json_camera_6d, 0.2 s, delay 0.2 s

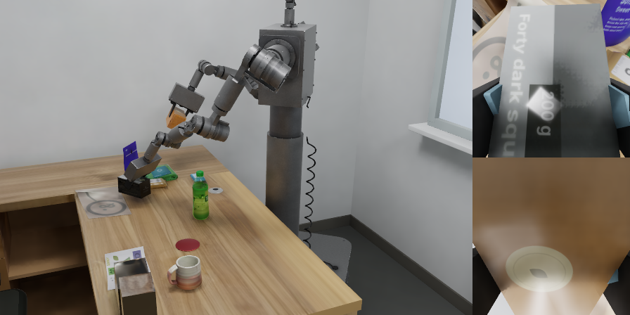R -289 -196 2367, -48 85 22, 86 40 31, 57. L -444 108 2114, -49 66 57, 53 -29 79, 62. Base. Camera 908, 0 -94 -34
{"right": {"position": [-0.289, -0.196, 2.367], "rotation": [-0.177, -0.338, 0.924, 0.861, 0.401, 0.312], "gripper": 0.057}, "left": {"position": [-0.444, 0.108, 2.114], "rotation": [-0.692, -0.690, 0.211, 0.533, -0.291, 0.795], "gripper": 0.062}, "base": [0.000, 0.000, 0.000]}

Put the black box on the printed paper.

{"right": {"position": [-0.289, -0.196, 2.367], "rotation": [-0.177, -0.338, 0.924, 0.861, 0.401, 0.312], "gripper": 0.051}, "left": {"position": [-0.444, 0.130, 2.123], "rotation": [-0.692, -0.691, 0.211, 0.533, -0.291, 0.794], "gripper": 0.055}, "base": [0.000, 0.000, 0.001]}
